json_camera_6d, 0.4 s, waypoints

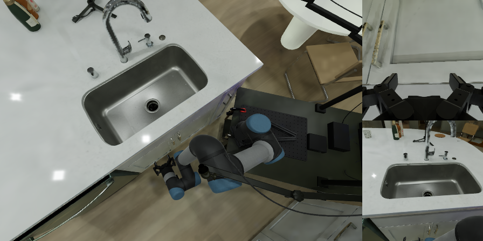R -132 265 1187, -39 -50 78, -88 46 -15, 85. Camera 1781, 0 -31 -95
{"arm": {"position": [-0.132, 0.265, 1.187], "rotation": [0.282, 0.738, 0.614, -0.876, 0.459, -0.149], "gripper": 0.085}}

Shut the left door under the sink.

{"done": true}
